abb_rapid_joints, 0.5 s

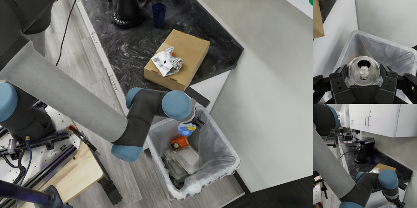R joints -236 -61 109 -150 -66 -63, 535 -374 74, 43 7 -90, 16 -99 0, 62. Camera 207 -575 781, 31 41 -86, 80 -60 0
MoveAbsJ [-235.8,-61.0,109.2,-149.7,-66.5,-62.9], vmax, fine, tool0;
g_MoveTo 62.0;

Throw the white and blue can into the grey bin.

MoveAbsJ [-237.7,-53.9,102.3,-148.8,-66.8,-65.4], vmax, fine, tool0;
g_MoveTo 84.8;
